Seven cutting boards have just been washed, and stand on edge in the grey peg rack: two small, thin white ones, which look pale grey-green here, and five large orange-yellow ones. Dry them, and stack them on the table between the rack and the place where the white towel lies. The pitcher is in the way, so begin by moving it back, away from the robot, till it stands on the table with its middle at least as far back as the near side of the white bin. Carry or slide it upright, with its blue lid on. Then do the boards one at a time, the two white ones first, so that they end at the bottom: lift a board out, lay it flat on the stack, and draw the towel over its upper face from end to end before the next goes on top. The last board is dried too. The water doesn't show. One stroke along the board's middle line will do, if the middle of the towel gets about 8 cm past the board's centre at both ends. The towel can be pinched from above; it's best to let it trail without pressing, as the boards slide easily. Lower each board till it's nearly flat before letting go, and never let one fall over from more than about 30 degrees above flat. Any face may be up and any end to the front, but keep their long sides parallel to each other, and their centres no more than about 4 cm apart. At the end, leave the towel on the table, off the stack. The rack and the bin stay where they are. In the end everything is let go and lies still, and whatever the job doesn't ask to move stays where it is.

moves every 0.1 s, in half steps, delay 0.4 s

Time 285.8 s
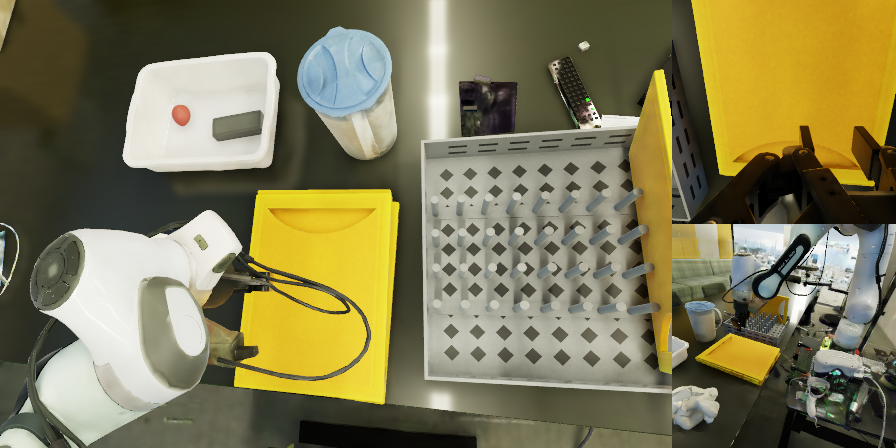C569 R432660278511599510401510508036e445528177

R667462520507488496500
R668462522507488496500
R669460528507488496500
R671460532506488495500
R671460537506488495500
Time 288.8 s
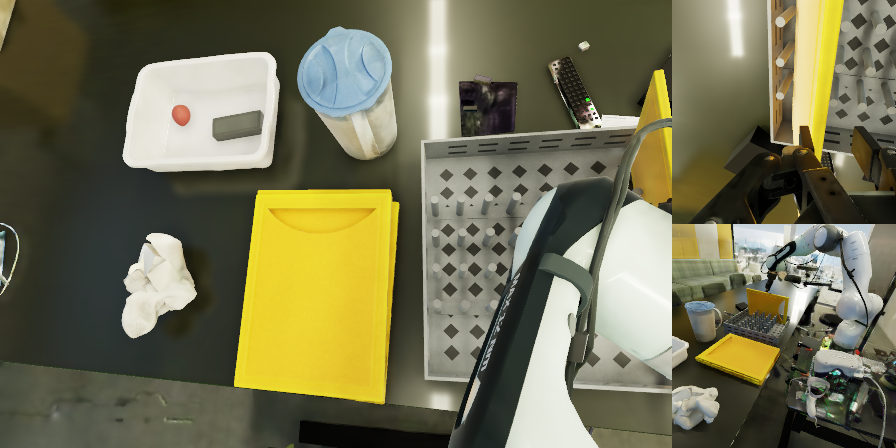C569 R572642291522594524403522502036e484547188

R494498496
R496498496
R496498496
R496498496
R496498496
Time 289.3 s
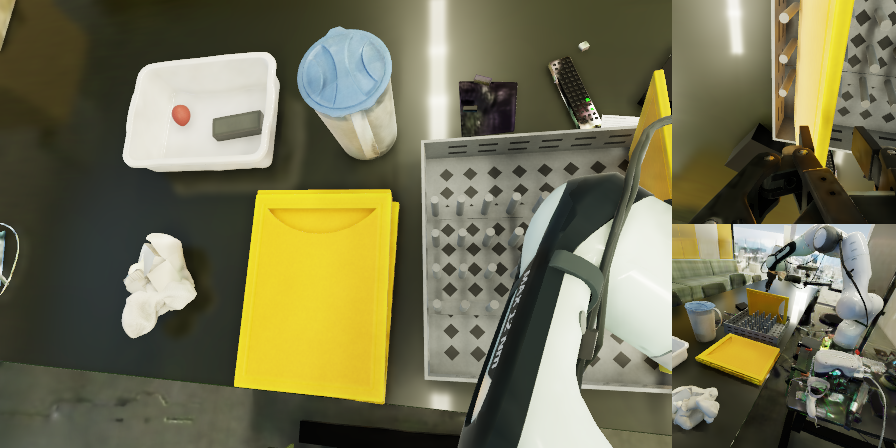C569 R573642292522594525403522502036e485548188

R496498496
R496498496
R496498496
R496500496
R496500496
R498500496
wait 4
R507522505
R510538511
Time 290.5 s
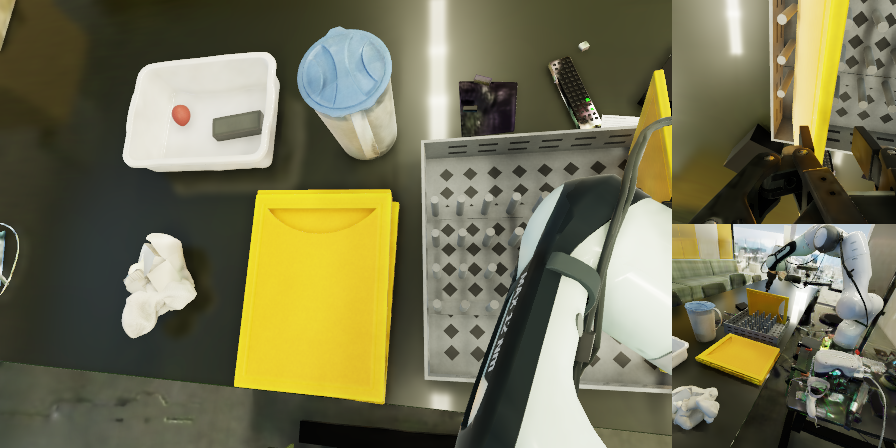C569 R572642291522594525402522502036e485547188

R514550515
R518544518
R522544522
R527538527
R528532528504502496500
R529530530504502496500
R531528529504502496500
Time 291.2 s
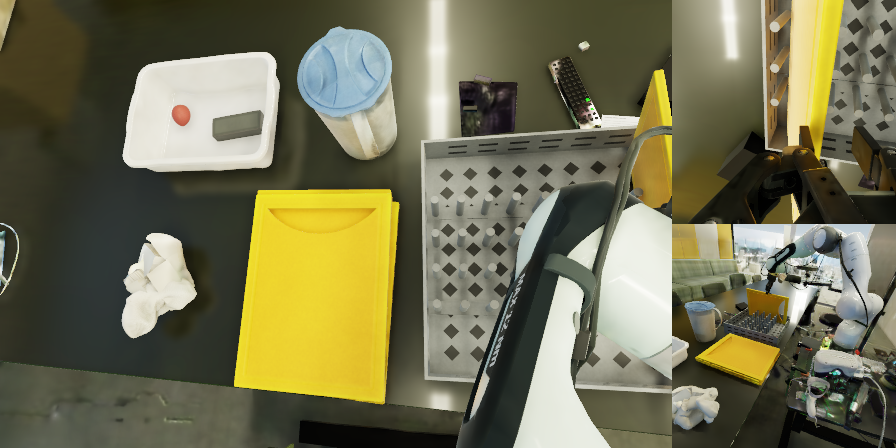C569 R571647290520595523402520502036e486549188

R530526528504502496500
R530526528504502496500
R528526528504502494500
R527520527504502494500
R524516526504502494500
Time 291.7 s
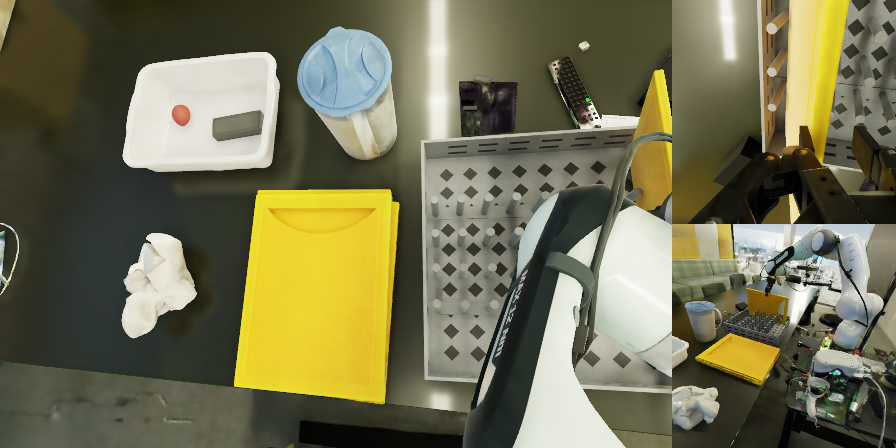C569 R572651291520595523402520502036e487551190

R524510526504502494464
R523508524504502494464
R522508522504502494468
R512512523503500496478
R503514523503500496487
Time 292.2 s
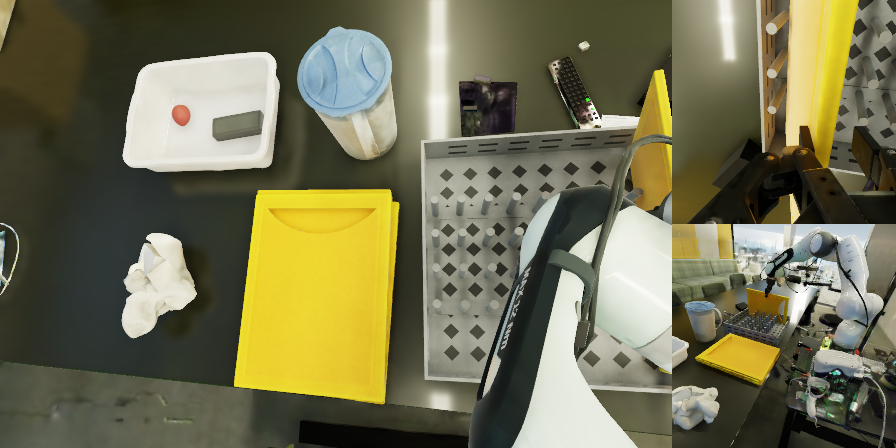C569 R573654292520595523402520502035e488553191

R503514523502500499488
R503514523502500499488
R503514523502500499488
R503514523
R503514523
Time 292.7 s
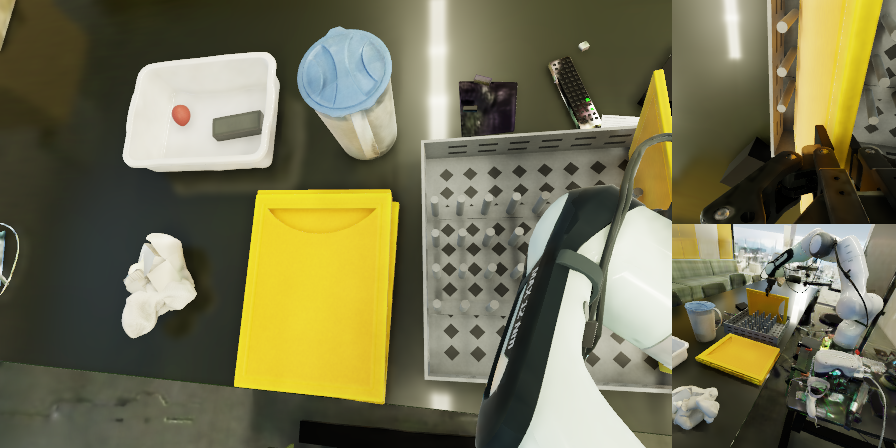C569 R575653292521595524402521503013e488553191

R503514523
R503514523
R503514523
R503514523
R503514523
R503514523
R503514523
R503514523
R503514523
R503514523
R496482522
R489452523
R480398523
R470344524
R447296520503500496490
R429264511504500494490
R387296494504500487490
R350344478503500483490
R317406463501500479490
R300450451502502477490
R303466448504500473490
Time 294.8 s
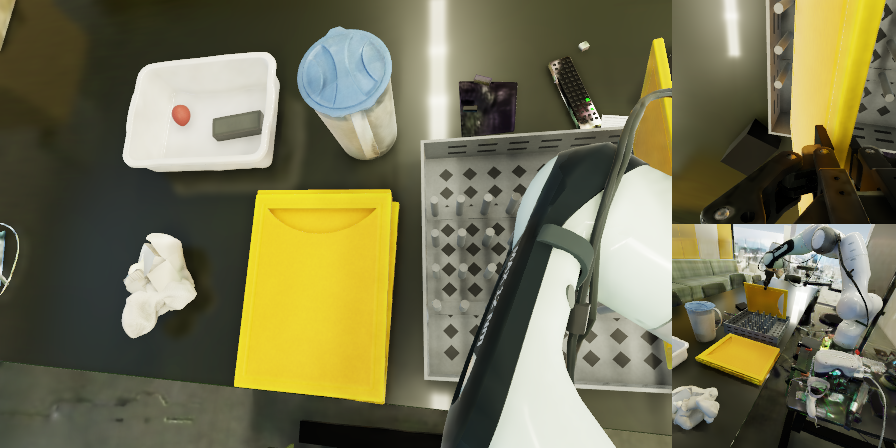C569 R569635296522595523402522502013e483547189

R312468443505500470490
R321460443507500470490
R327452446509500469490
R323450448510498470490
R319450453511498472490
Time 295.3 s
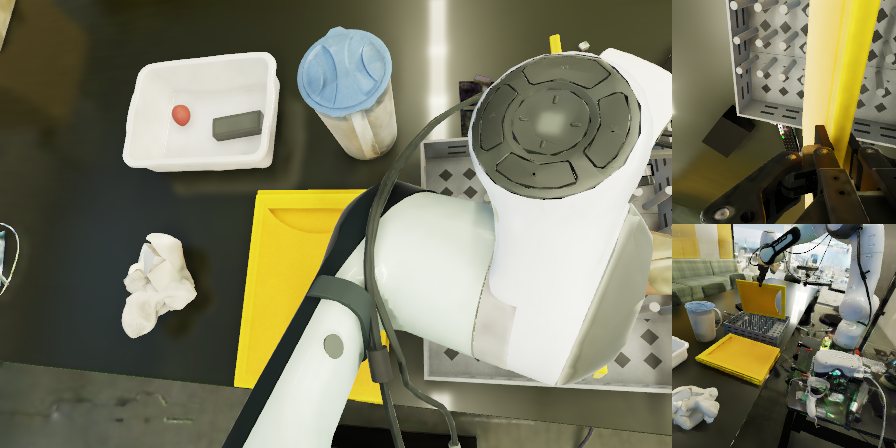C569 R535628295530593520405531501013e465533180

R323450455510498470490
R327450455508498471490
R334448456506500468490
R340448458506500468490
R347450463507500465490
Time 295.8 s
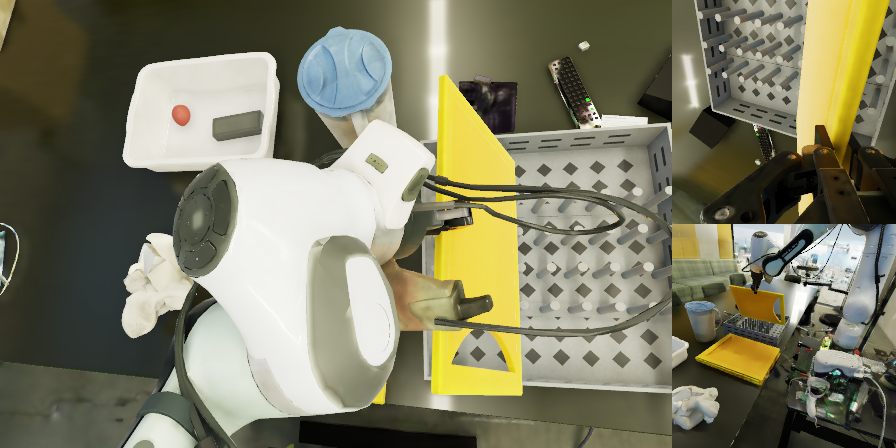C569 R499631289543588521410544500013e452526170

R347452468509500464490
R353466476509500460490
R359482487507500456490
R367510503507500452490
R373534520506502450490
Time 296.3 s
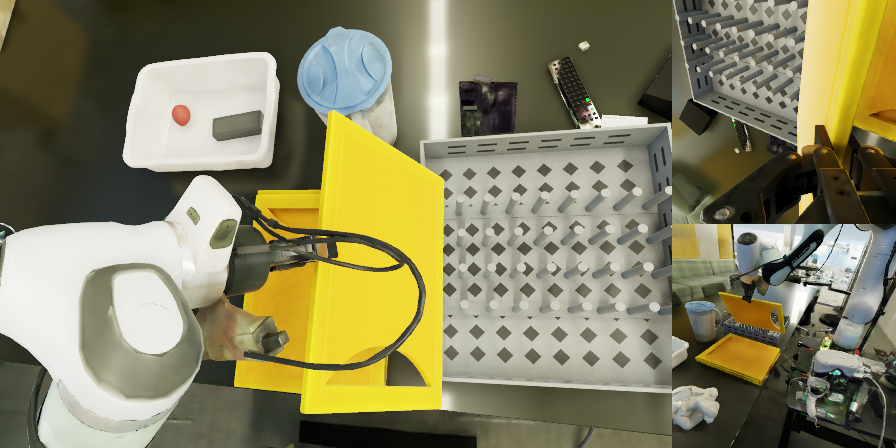C569 R462634282553582521416554499013e443524166

R385560538505502448490
R394578552506502445490e420614673
R418580555505502448490e411626655
R440576553505502448490
R465562547506504450490
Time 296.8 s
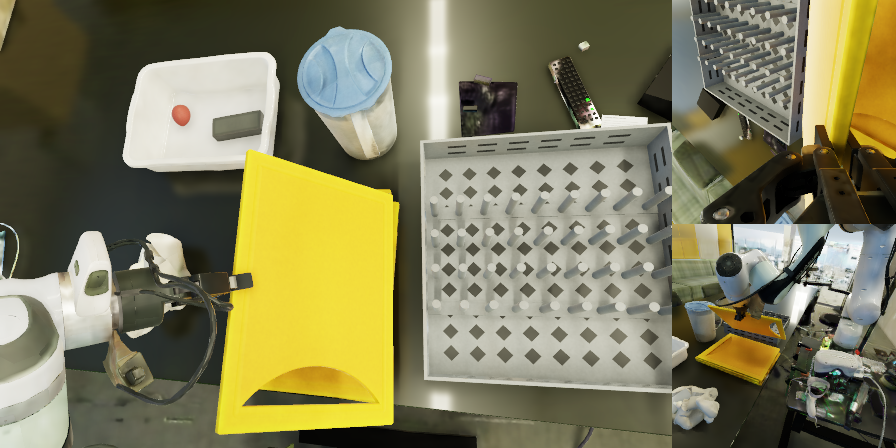C569 R430642275569569522429571498013e435529176

R481548543507504452490
R490546539506502454490
R491552531504502455490
R491558527502502456490
R488564524501502457490
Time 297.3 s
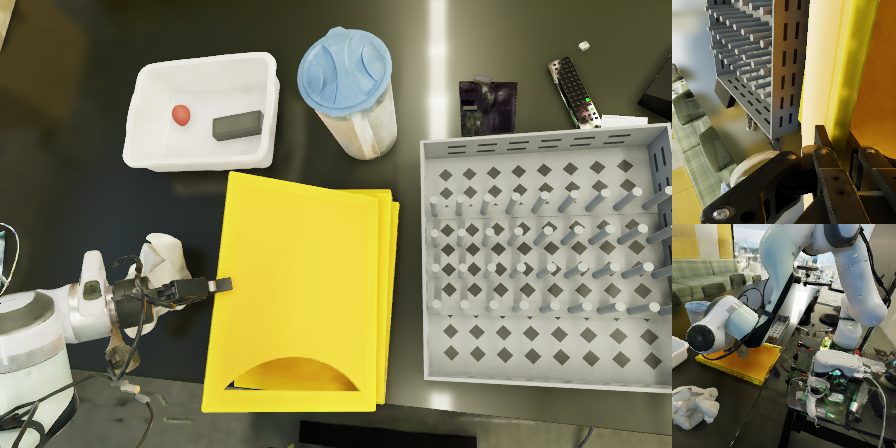C569 R413666278582552523447585498013e421550201

R489558523502502463490
R491550522502504470490
R497538521503504476490
R503526523503504480490
R505520522503504483490
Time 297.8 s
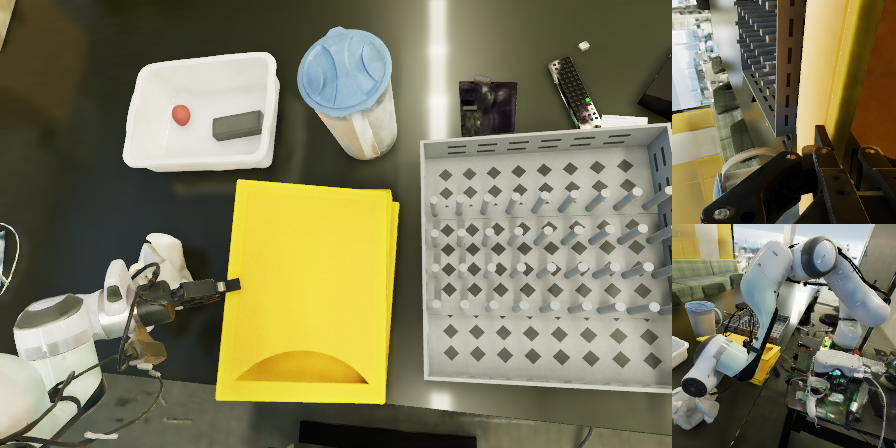C569 R410682280591533524466594498012e409572210

R505518520502504486490
R503508519501502488490
R501498515500502491490
R498488514499502503514
R498482514499500512513
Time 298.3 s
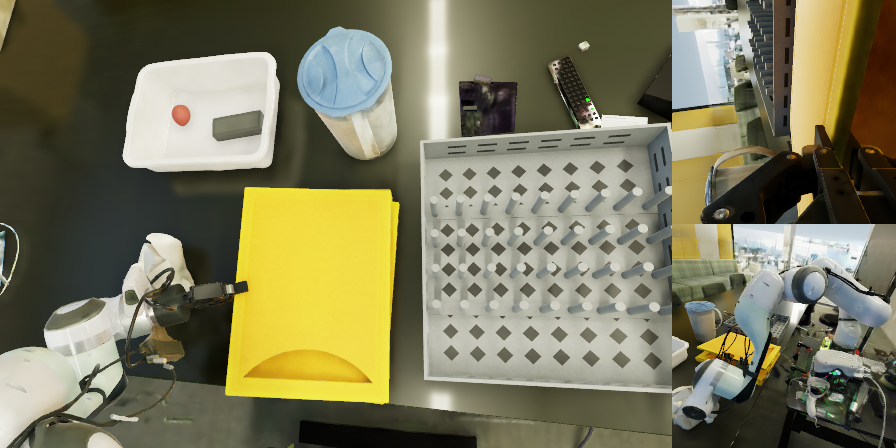C569 R409694280595523523477597499013e402588212

R498478514499500525532
R499470512501502533530
R501460506502502539540e552388501
R502454499501502542531e559376497
R499454494500500540540
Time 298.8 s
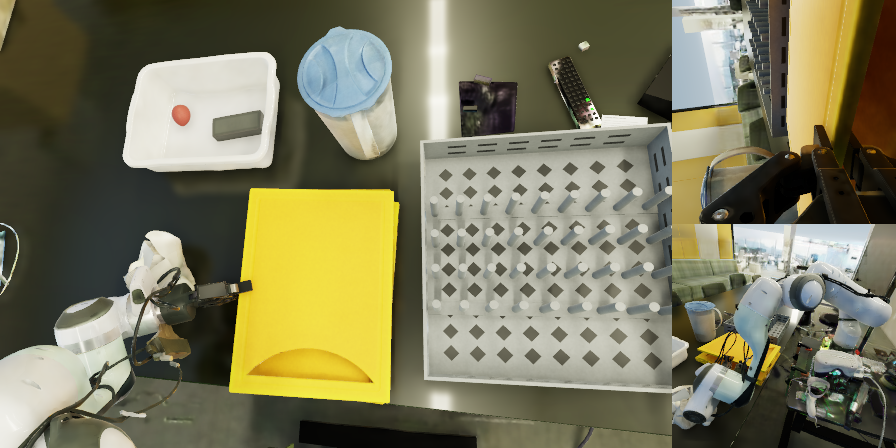C569 R409697281595522523477597499019e401591212

R496456488501500538532
R491460487502500530528
R488466486502500521519
R493468486500500513510
R496480484500500509500
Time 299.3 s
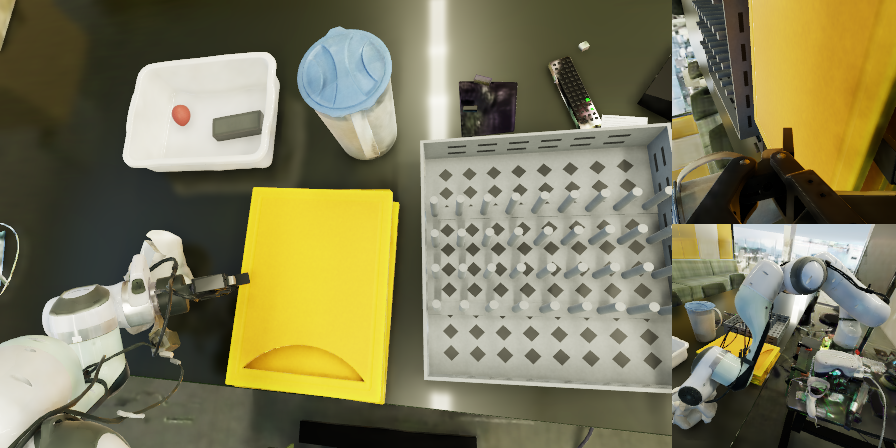C569 R407698284587544523455589500064e408581214

R503490485499500507500
R507496487498502505500
R508496489
R507494492
R507494492
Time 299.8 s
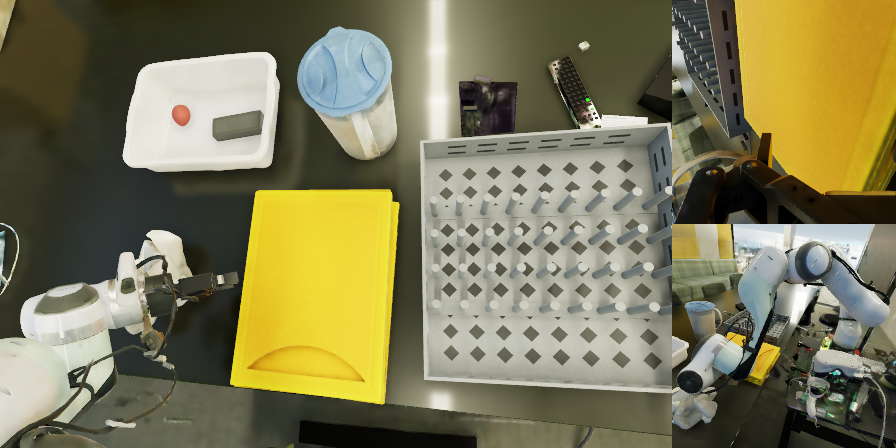C569 R405694284582552524446584501088e412573213

R504494494
R502496495
hold
hold
hold
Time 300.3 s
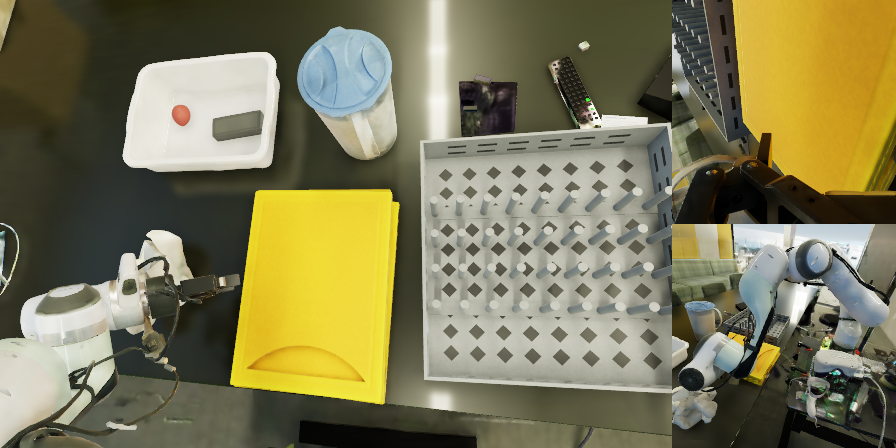C569 R405694283581554523445583501088e413572213

hold
hold
hold
hold
hold
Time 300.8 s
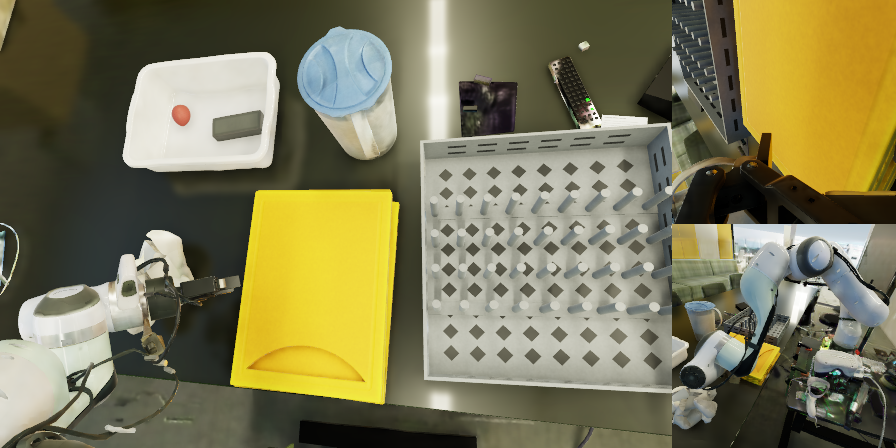C569 R406693282581554522444583500088e414569212

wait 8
R484476504498502510500
R469452505497502520500
R434418502493506539500
R409388497489506553500
R379394487487506563500
R361412478484506566500
R350454464486506565500
R341490457485504564500
R336512455484504562500
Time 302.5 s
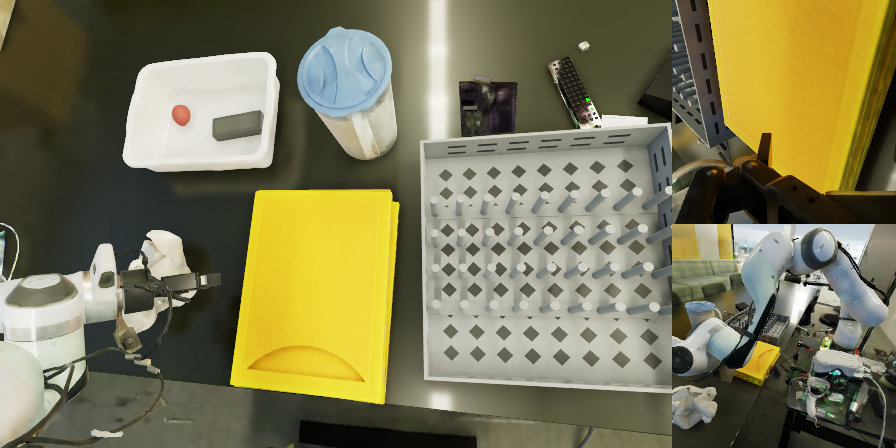C569 R394686283570569518429571503088e417565211

R332520457484504562500e505510509
R334522461486506561500e501520515
R334522465485506559500
R360524472488504547500
R383528477489502537500
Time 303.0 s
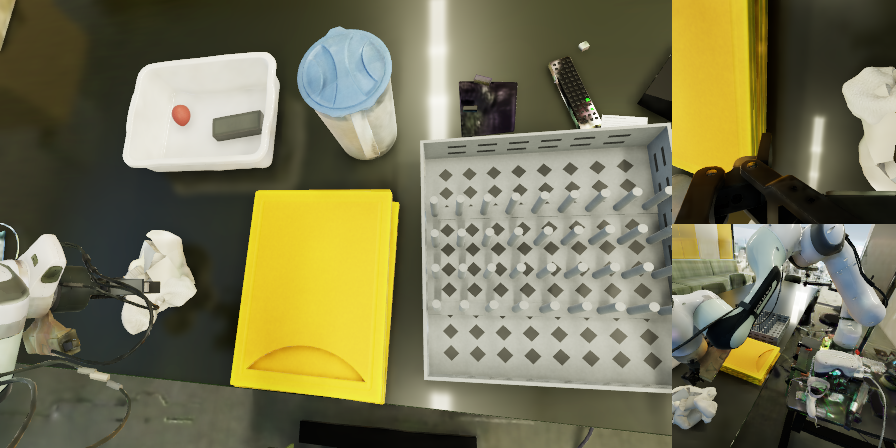C569 R363678278535593509406535504088e422558208

R414536485492500524500
R432542490494500514500
R454532494497500508500
R469518496
R482506500
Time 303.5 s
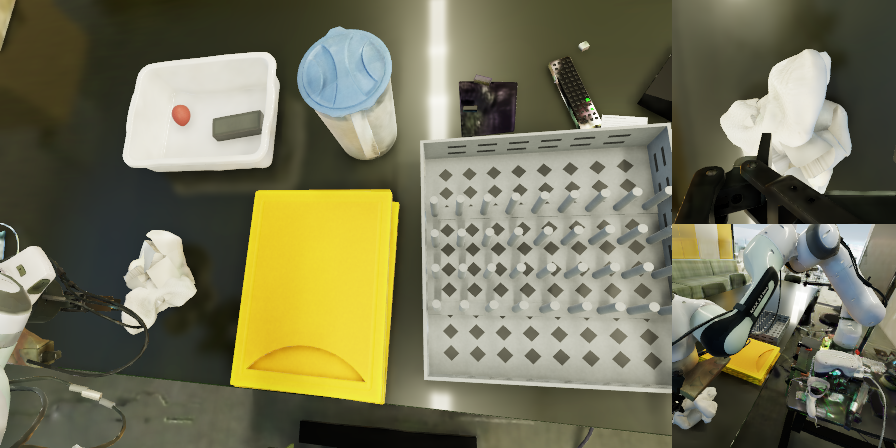C569 R336682272505600502400505507088e421562210

R490498503
R495496503
R494498501
R495498498
R496500497
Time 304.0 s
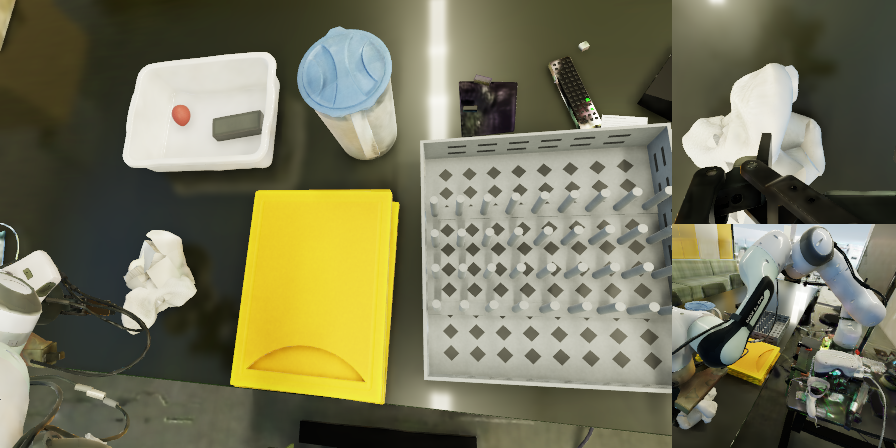C569 R330687271500600500400500507088e419567213

hold
hold
hold
hold
hold
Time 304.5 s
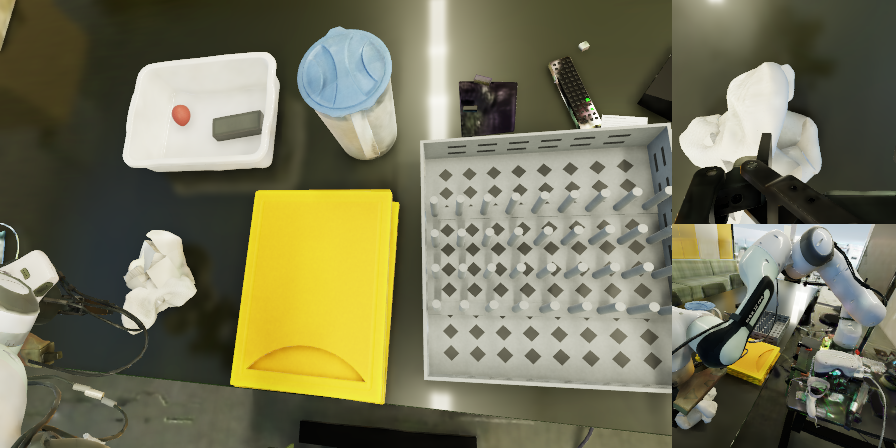C569 R329687271500600500400500507088e419567213

hold
hold
R526506494
R550510488
R579518483
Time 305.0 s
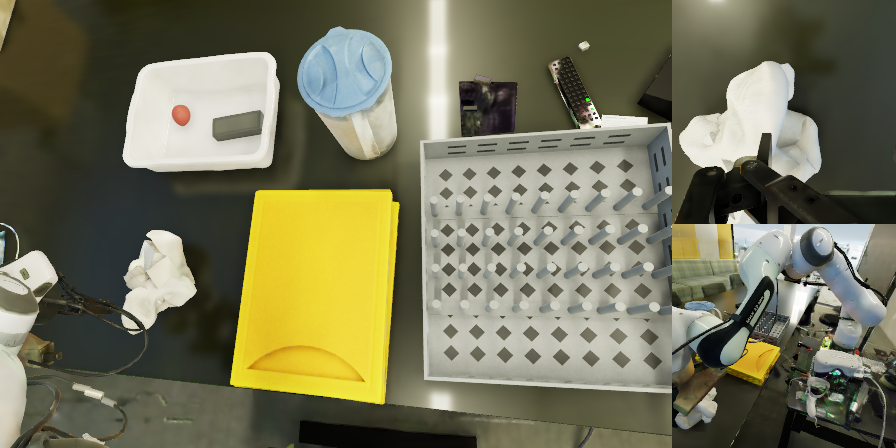C569 R329687271500600501400500507088e419567213

R598522477
R587530476
R569536476
R541546479
R525554483
R514560488
R508568494
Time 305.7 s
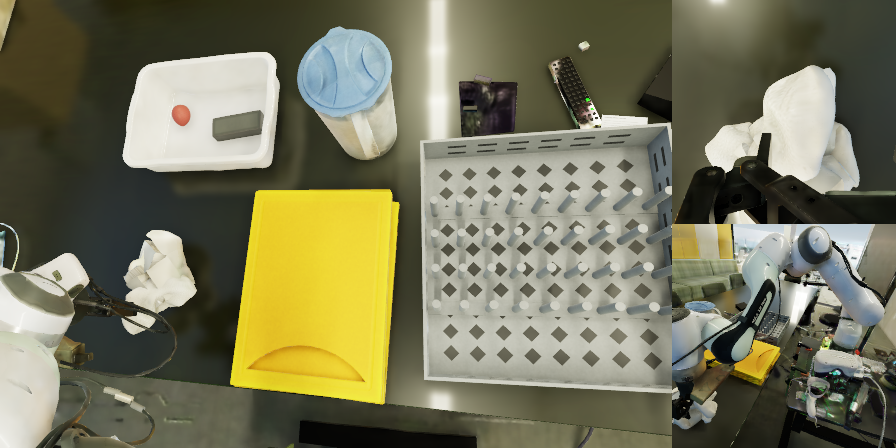C569 R340693270499600500400499507088e424566214

R503570496
R501570502e471538508
R498548505500500500460e473526505
R497528508502500499460
R496508509500500500460
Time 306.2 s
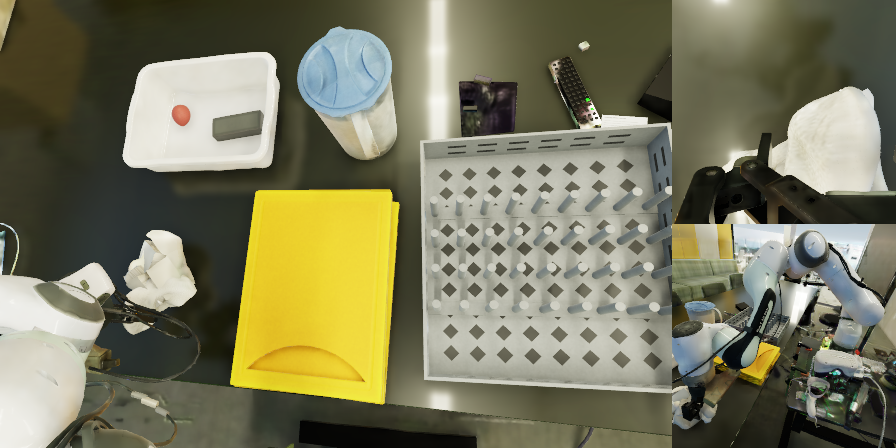C569 R344704267500600500400500507088e425569216

R497498508500500500460
R501496506500500500460
R503498505500500500460
R504500503499500498460
R503500501500500500460
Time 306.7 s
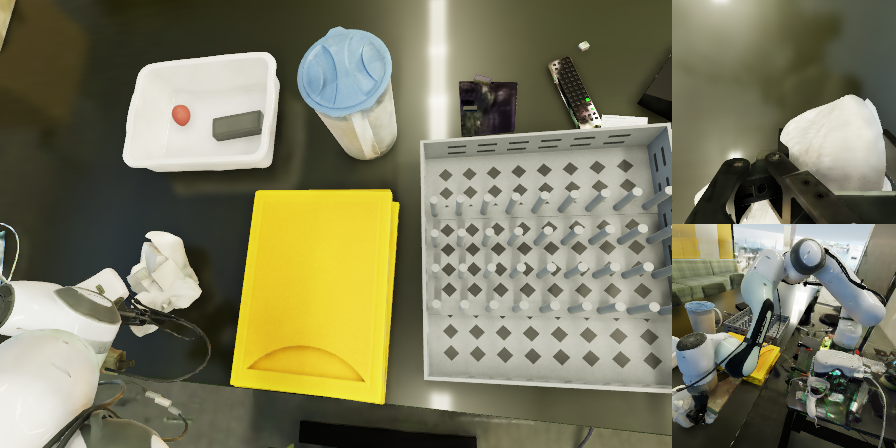C569 R344711267500600501400500506061e422573217

R502498499500498500460
R502496499500498500460
R503496501
R503494501
R503496501
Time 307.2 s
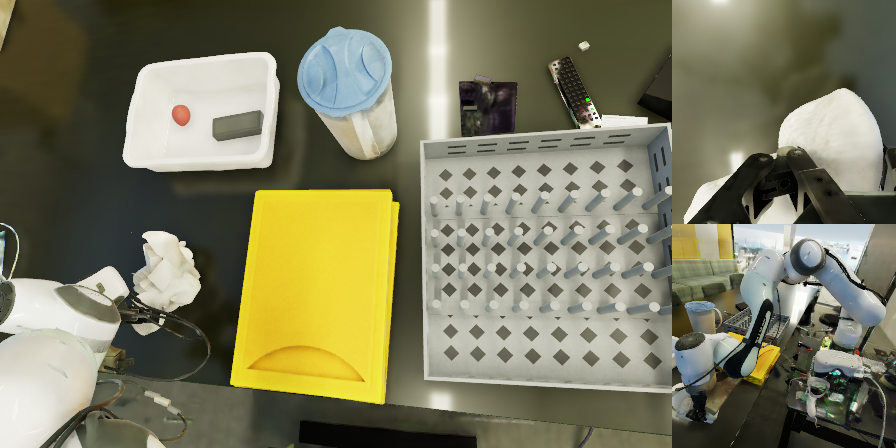C569 R343712268500600500400500508042e421574217

R502496499
R502498499
hold
R503498496
R503500496
